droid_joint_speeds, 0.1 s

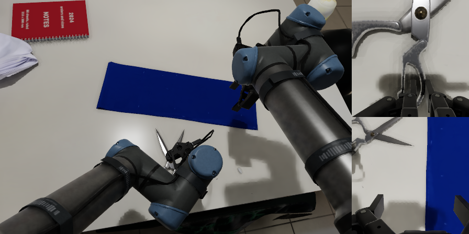R joints -90 -98 -101 -79 108 -76, 494 -360 191, -13 30 -94, 94 -25 -21, 88. L joints -137 -114 -111 -46 91 -66, 280 -189 19, 1 0 -100, 31 -95 0, 13. Camera 154 -30 851, 40 -19 -90, -17 -98 13

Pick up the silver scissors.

[0.00, 0.01, 0.00, 0.00, 0.00, 0.00, 0.00, 0.00, -0.01, 0.04, -0.03, 0.00, -0.01, 0.70]
